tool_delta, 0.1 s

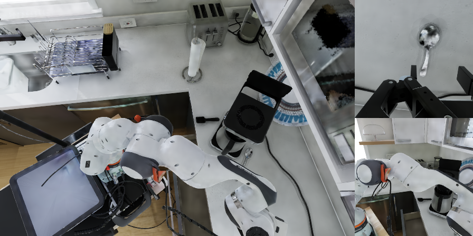R 394 921 -51, 45 87 20, -40 0 92, 60. Camera 1008, 0 92 40, 100 0 0

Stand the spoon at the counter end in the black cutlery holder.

R502501502500500500499
